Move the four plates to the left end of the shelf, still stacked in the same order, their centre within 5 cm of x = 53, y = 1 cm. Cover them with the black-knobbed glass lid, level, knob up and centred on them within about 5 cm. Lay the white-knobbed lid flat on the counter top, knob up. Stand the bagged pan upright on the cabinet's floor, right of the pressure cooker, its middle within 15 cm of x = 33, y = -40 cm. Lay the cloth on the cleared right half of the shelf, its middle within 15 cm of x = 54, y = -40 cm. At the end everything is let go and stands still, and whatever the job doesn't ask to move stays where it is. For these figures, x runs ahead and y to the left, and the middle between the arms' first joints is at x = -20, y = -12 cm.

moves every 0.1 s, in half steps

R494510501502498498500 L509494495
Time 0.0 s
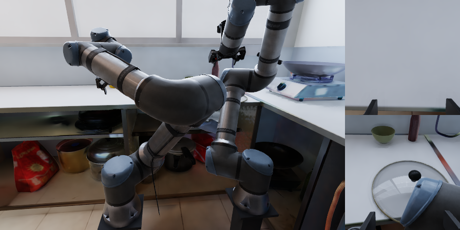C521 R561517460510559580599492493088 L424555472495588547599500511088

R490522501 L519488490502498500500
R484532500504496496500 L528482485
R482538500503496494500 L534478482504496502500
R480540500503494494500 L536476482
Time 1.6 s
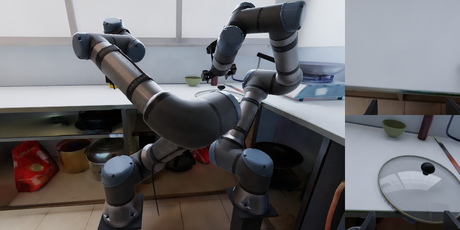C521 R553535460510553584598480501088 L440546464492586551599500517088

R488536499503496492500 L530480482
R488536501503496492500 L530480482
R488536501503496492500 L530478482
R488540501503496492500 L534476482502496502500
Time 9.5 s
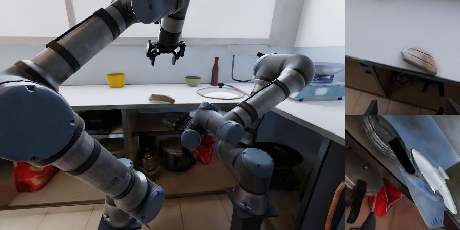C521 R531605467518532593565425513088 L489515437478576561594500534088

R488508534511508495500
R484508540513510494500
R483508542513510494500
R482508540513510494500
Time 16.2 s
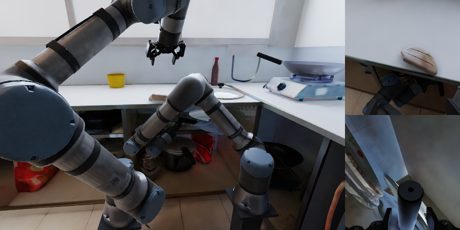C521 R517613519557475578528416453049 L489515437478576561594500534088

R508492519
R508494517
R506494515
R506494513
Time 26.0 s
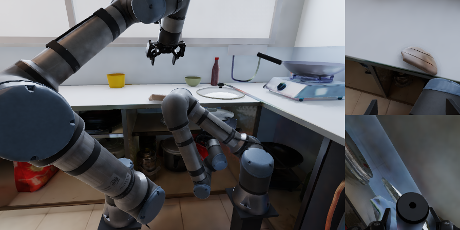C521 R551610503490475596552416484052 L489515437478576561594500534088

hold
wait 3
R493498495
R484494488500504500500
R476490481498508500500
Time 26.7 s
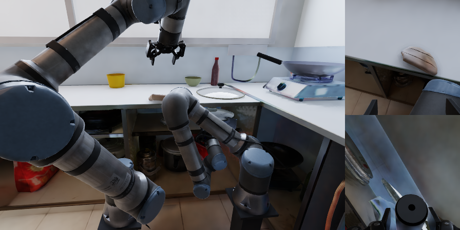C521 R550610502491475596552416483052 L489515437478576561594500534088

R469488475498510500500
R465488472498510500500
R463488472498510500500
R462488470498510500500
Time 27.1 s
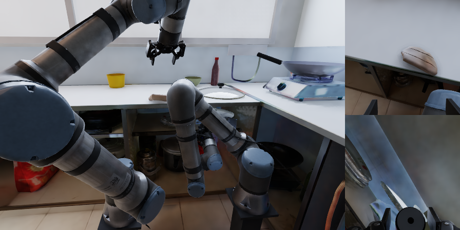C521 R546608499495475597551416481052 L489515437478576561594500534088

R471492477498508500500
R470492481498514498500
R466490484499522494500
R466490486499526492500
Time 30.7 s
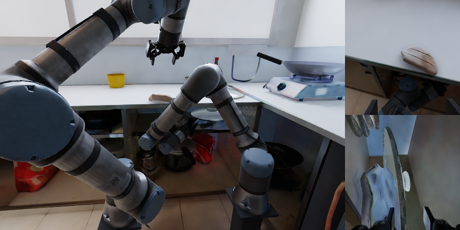C521 R541610515565478573488402482042 L489515437478576561594500534088

R503504508496508498500
R503504508496508498500
R501504508496508498500
R501504506498506498500
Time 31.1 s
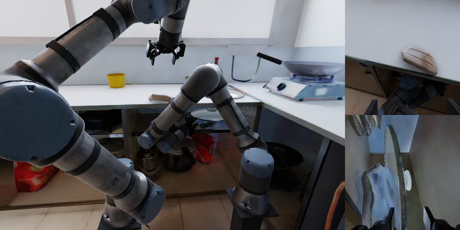C521 R541610516567479571486402484042 L489515437478576561594500534088

R500502504
hold
hold
hold
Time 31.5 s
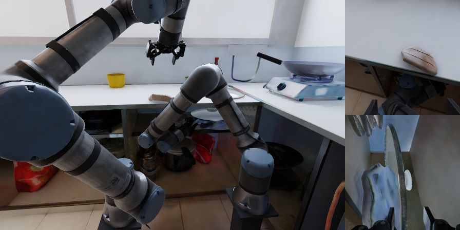C521 R541611517568479570486402485042 L489515437478576561594500534088

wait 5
R507500509
R514498520
R521498528
R524498533
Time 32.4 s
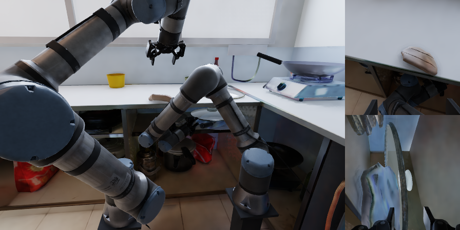C521 R543610518568479570485402485042 L489515437478576561594500534088

R526498533500498500500
R524498531
R522498530
R519498528
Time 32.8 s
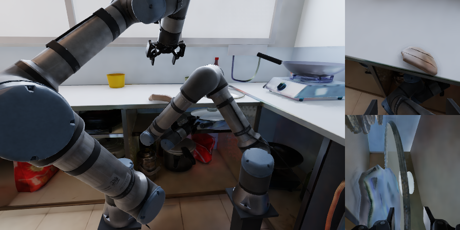C521 R546610522568479570485402485042 L489515437478576561594500534088

R515498522500498500500
R514498518
R514498517
R514496515
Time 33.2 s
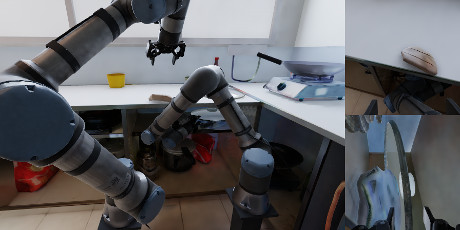C521 R548610525568479571485402485042 L489515437478576561594500534088

R514496515
R512496515
R512498513
R510498513
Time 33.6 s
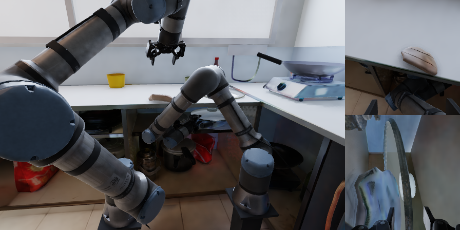C521 R549609526568479571485402485042 L489515437478576561594500534088

R509498511
R507498509
R507498509
R507498507
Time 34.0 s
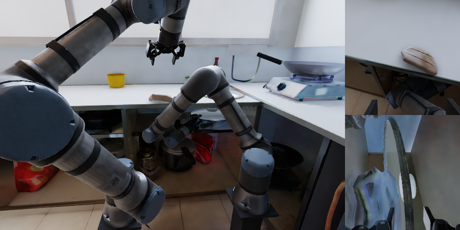C521 R550609527568479571485402485042 L489515437478576561594500534088

R505498507
R505498507
R505498507
R505500507
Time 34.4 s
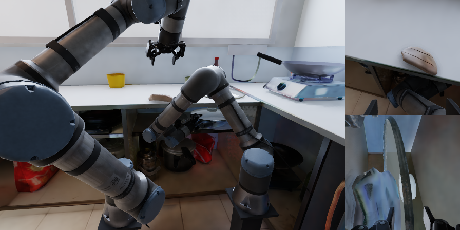C521 R551609528568479571485402485042 L489515437478576561594500534088

R505500506
R505500506
R505498506
R505498506
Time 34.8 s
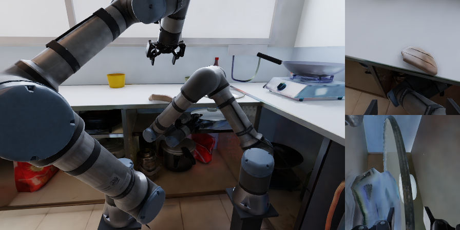C521 R552609529568479571485402485042 L489515437478576561594500534088

R505498507
R505500506
R502500504
hold
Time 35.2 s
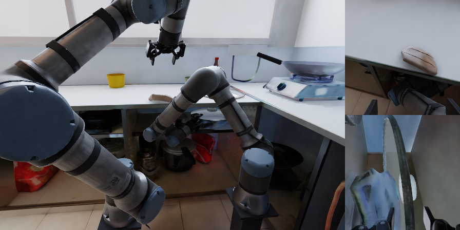C521 R552608529568479571485402485042 L489515437478576561594500534088

R500500502500498500460
R500500502500498500460
R500500500500498500460
hold
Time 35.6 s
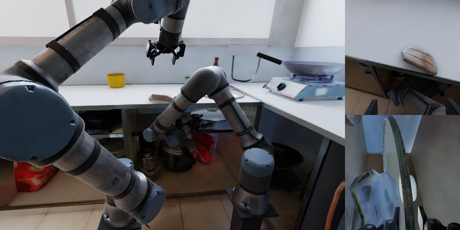C521 R552608530567479571485402485020 L489515437478576561594500534088

R500500500500500500472
R500500500500500500487
R500500500500500500489
R500500500500500500489
R500500500500500500489
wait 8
R500474500506500495490
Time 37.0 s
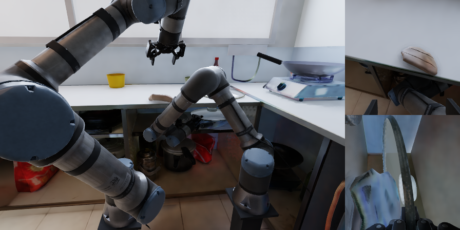C521 R552608530567479571485402485011 L489515437478576561594500534088

R500448500513500488490
R500428500522498479490
R500414498529494473490
R498430500526494477490
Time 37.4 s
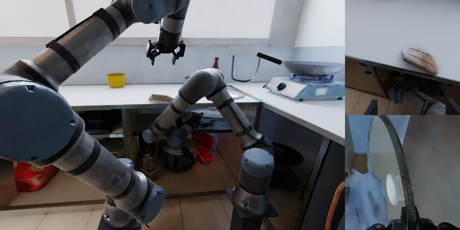C521 R553602530565469570479405478012 L489515437478576561594500534088

R496450500518496482490
R494468501511496489488
R496482500505498493488
R498490500504500498488
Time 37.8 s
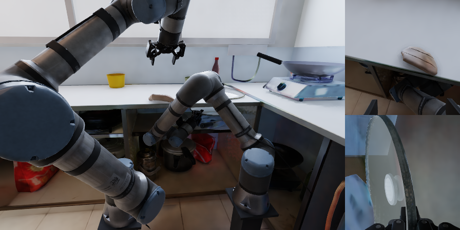C521 R552597530561462569474408472012 L489515437478576561594500534088

R500494500
R500496500
hold
hold
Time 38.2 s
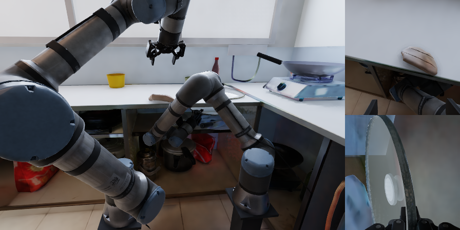C521 R552597530562461568474408471012 L489515437478576561594500534088

hold
hold
hold
R493500489
R486498480500498500490
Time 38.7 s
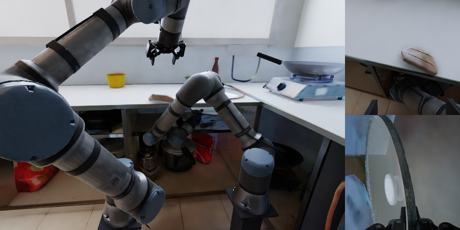C521 R552597530562461568474408471012 L489515437478576561594500534088

R478494470500496500490
R474492465
R472490463500494500490
R471490461
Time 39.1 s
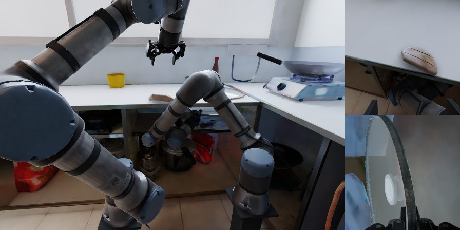C521 R549596526561461569474408471012 L489515437478576561594500534088

R471490461
R471492459498494500490
R476494467
R478494466
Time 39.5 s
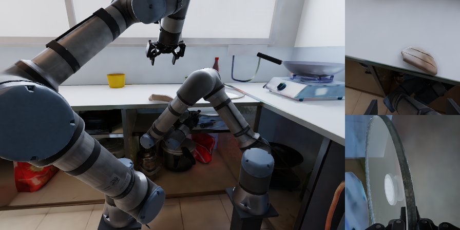C521 R546595521559461571475408471012 L489515437478576561594500534088

R478494466500494502490
R478494462
R475492461500494502490
R475492459500494500490
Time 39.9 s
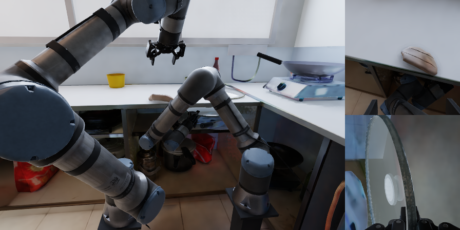C521 R544595518558462572476408470012 L489515437478576561594500534088

R475492457500492500490
R475494457500492500490
R475494459500492500490
R477496456500492500490
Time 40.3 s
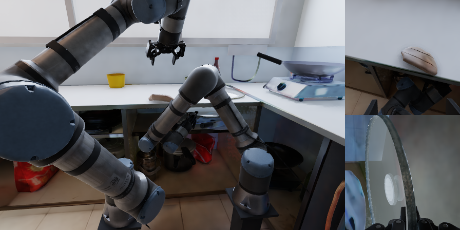C521 R540594512556462574477408470012 L489515437478576561594500534088

R479496456500490500490
R483498454500490500490
R485498453500488500490
R485498453500488500490
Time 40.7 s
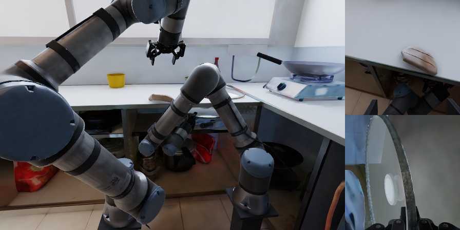C521 R538594507553462576478408469012 L489515437478576561594500534088

R484498451500488500490
R484498451500488500490
R487498455500490500490
R489500457500488500490
